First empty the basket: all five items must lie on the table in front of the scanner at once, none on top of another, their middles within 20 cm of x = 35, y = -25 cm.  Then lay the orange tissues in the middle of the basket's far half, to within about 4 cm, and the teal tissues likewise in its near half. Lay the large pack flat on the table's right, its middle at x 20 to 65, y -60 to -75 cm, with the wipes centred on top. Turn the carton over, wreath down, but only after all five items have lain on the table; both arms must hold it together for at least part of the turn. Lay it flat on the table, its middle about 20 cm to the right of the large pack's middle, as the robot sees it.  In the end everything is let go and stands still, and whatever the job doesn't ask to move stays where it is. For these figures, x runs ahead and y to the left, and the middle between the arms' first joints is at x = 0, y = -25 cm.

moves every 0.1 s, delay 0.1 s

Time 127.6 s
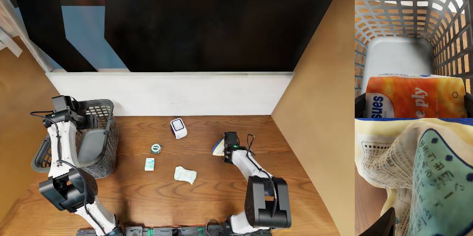C548 R586693351543582538480550415039 L389644371488578562598501518070

R521514481495506498500 L482545519497498495500
R521515481495506498500 L483550518496498495500
R521516481495507498500 L483554516495497495500
R521518481495507498500 L485557515494496495500
R520519481495506499500 L485558514494496495500
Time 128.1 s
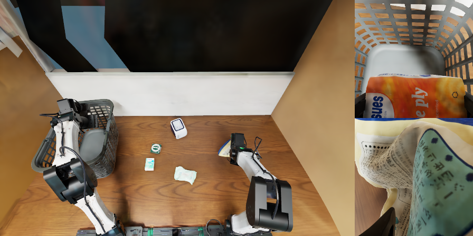C548 R594693349548580535474551418039 L383656380487578562598501519070

R519523481494506499500 L485558513494495495500
R517527481494505499500 L485558512495495495500
R513532483493504499500 L486559510495495495500
R509538482492504500500 L487560509494495495500
R505543483491503501500 L487562507494495495500
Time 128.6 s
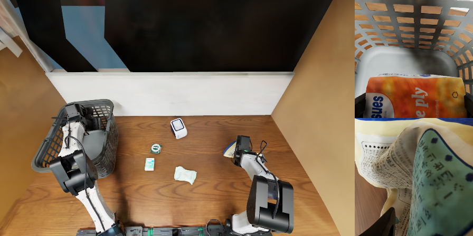C548 R601695348553578535471555422039 L378672387486579560597500523070

R502546483490502502500 L488562507495495496500
R500544483490501502500 L490562505495496496500
R499542484491501502500 L492563502495496496500
R498538484491501502500 L494563498495497495500
R498535483491501502500 L497559495495497495500
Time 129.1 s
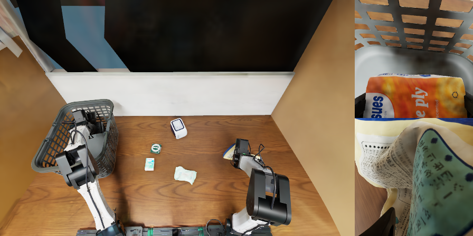C548 R602703348553578534470554421039 L374688392484579559597501525070

R498532483491501502500 L498553493495498495500
R498529483491501502500 L499540493495498496500
R498529483491501502500 L499536492496498496500
R498529484492501502500 L499535493497498496500
R498529483492501502500 L500537492496498496500
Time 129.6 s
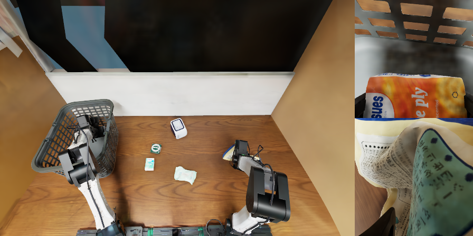C548 R602705348553578534470554421039 L374697393484579559597501526070

R498529483491501502500 L500538491495498495500
R498527483491501502500 L500533491495498495500
R498527483491501502500 L500531491496499496500
R499527484492501502500 L500531492496499496500
R499527484492501502500 L500532491496499496500
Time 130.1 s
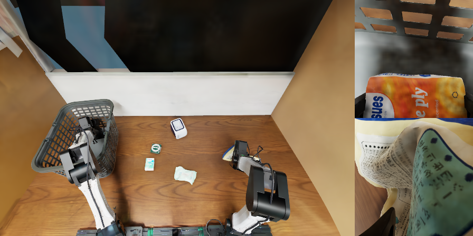C548 R602707347553579533470553421039 L374700392484579559597500526070

R499523485493501501514 L500530491496499496528
R499516489495501501514 L500528491496498496528
R499515489494501501508 L500526491496498496516
R498516488494501502500 L500526491496499496500
R498516488494501502500 L500526491496499496500
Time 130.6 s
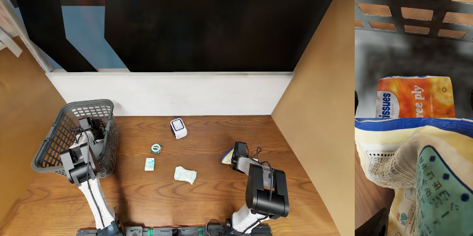C548 R602709346553579531470552420052 L374701393484579559596500526097

R498515489494501502500 L500526491496499496500
R497514491488500505507 L500522492496499496500
R497511494482500507507 L500513495498499497500
R499503505482500508525 L500503498
R499503507482500509523
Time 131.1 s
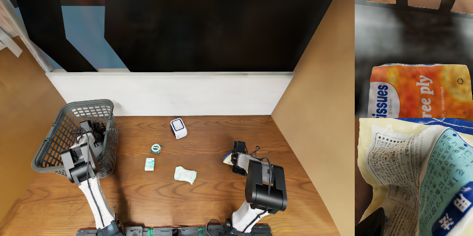C548 R601712342549586514468533411071 L373708390485582555596499528097

R499503507489500507511
R498502509497500505500
R497502506501499504500
R497501506501499504500
R496501505501499504500
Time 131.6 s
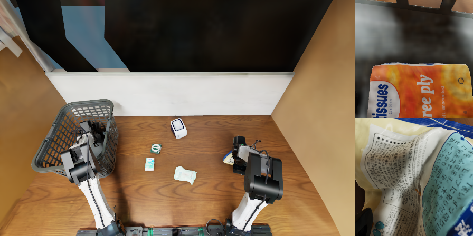C548 R602713342546589504466522409081 L373708390486582556596498528097

R497501505501500503500
R497501505
R497501504
R498500502
R498500501
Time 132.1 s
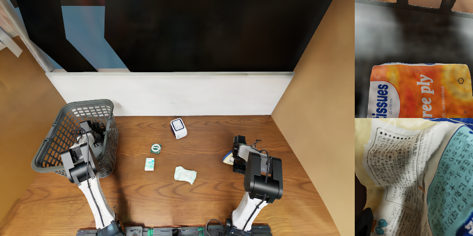C548 R601713344544589505466522409081 L373708390486582556596498528097

hold
hold
hold
hold
R498491500500499500516 L502492495
R496482500500499500516 L504484490
